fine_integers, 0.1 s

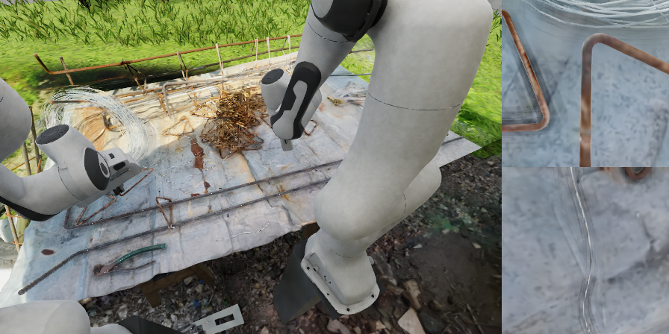R 426 -395 89, 0 -32 -95, 91 -39 13, 21. L 426 227 73, 9 -8 -99, 30 -95 11, 5. Camera -123 0 708, 58 -25 -77, -39 -92 1
42619,-39529,8890,23947,15508,-2541,2135,42606,22737,7259,30081,4652,1182,512

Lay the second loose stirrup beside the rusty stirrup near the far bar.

42625,-39532,8884,23946,15508,-2542,2489,42518,23371,3453,29938,4703,1133,0
